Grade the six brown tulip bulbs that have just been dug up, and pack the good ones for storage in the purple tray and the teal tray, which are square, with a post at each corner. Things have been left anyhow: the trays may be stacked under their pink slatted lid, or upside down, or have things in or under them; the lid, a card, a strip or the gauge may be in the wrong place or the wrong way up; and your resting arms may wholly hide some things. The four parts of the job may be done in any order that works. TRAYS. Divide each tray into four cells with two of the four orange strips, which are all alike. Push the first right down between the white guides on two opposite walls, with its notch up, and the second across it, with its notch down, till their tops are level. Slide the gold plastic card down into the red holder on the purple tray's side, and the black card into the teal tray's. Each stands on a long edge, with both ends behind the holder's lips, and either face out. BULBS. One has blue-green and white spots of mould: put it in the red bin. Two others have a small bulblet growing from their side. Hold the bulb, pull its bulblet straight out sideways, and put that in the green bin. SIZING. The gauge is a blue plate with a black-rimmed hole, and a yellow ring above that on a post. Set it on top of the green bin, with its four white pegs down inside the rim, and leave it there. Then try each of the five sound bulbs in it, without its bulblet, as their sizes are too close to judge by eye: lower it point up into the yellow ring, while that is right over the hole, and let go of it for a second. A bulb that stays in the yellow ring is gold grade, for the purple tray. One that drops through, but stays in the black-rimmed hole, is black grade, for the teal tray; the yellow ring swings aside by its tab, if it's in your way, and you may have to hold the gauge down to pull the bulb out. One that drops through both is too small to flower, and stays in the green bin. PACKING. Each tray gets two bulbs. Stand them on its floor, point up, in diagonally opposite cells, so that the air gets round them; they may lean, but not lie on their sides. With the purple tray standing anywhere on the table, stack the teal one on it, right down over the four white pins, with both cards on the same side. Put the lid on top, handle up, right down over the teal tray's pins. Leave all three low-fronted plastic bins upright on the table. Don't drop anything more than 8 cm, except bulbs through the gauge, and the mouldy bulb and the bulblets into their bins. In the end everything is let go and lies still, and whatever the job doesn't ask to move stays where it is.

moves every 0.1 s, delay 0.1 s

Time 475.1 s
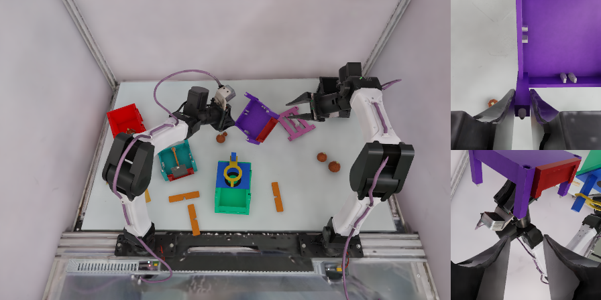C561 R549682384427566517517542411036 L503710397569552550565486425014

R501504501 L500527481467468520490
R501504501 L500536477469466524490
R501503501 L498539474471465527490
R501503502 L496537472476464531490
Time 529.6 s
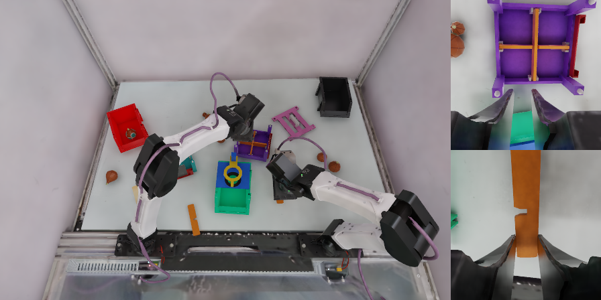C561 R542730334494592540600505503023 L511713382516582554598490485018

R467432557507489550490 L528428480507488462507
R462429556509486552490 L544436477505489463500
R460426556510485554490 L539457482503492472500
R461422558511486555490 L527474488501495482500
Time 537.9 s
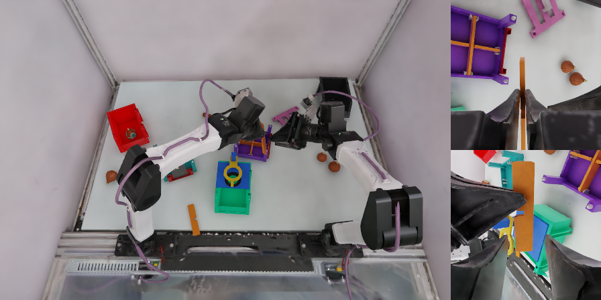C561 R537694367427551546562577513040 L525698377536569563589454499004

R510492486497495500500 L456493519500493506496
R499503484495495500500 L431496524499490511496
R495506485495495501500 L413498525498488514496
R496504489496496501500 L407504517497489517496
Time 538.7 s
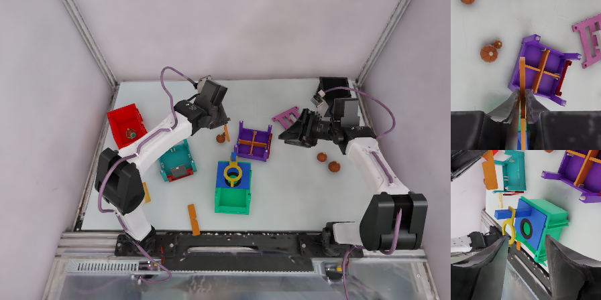C561 R543690365426551544562577513040 L488697387511574566594471517004

R499501498 L410527484489491519496
L415527479488492518496
L418528475488493517496
L430529474488494515496
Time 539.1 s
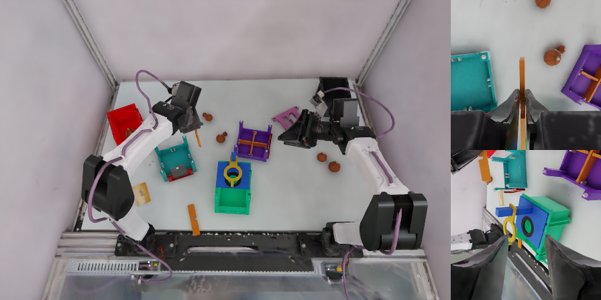C561 R542690364426551543561578513040 L462703385493580559595488528004

L439530473488495513496
L456534477490496510496
L468538481492498508496
L480544487495499505496
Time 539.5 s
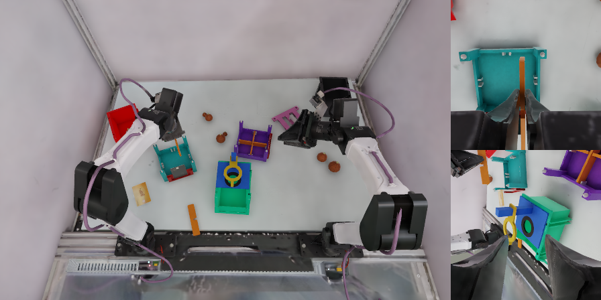C561 R542690364426551543561578513040 L445710379481584551594501534004

L489547494498499503496
L493548500
L495549504
L496538505
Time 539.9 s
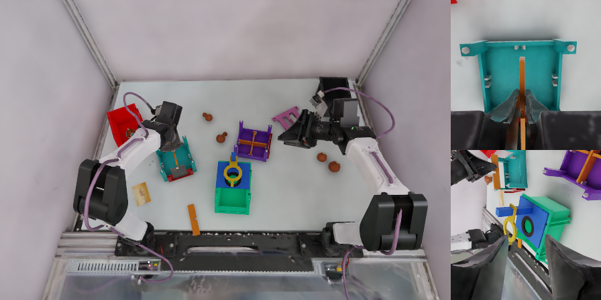C561 R542690364426551543561578513040 L443723375479585548594505534004

L495527504
L495515503
L495510501
L494512498
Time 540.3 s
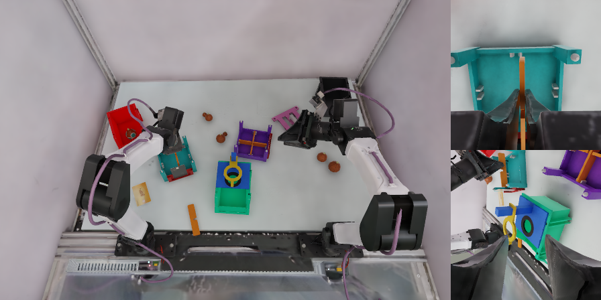C561 R542690364426551543561578513040 L443728377479584550594503534004

L493513496497498502496
L493512495496499502496
L495510495497499501496
L498505497
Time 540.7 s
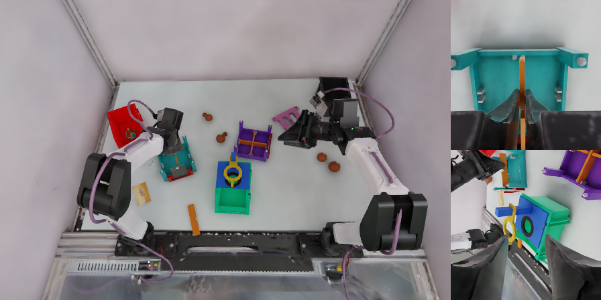C561 R542690364426551543561578513040 L442730377478584549594504535004

L500501498
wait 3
L500502500
L500505501
L500507500
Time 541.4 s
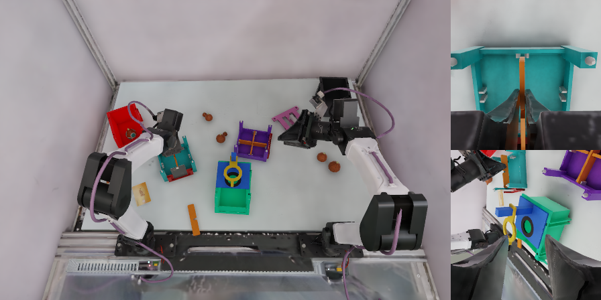C561 R542690364426551543561578514040 L441731376477585548593505535004

L500508501
L500509501
L500509501
L500508501
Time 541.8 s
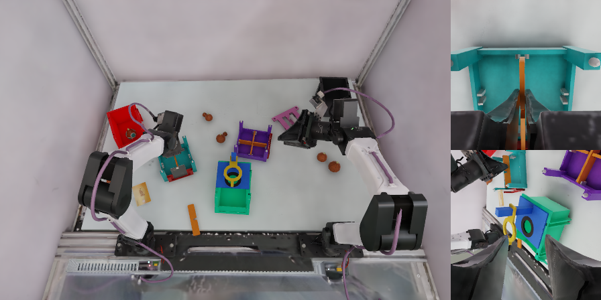C561 R542690364426551543561578514040 L441733376477585548593505535004

L500505501
L500503501
L500502501
L500502500
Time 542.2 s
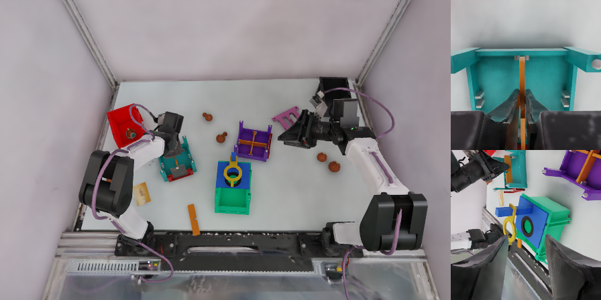C561 R542690364426551543561578514040 L441734376477584549593505535004

L500502500
L500502499
L500502499
hold
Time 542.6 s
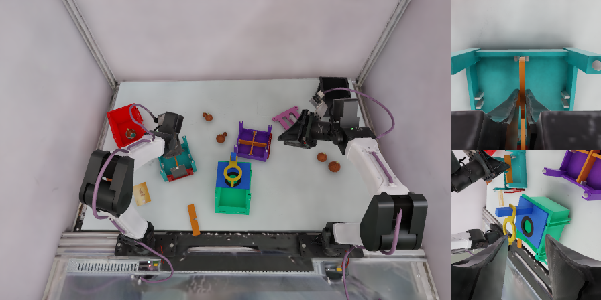C561 R542690364426551543561578514040 L441735376477584548593505535004

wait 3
L500503500
L500506500
L500509500
L500510500
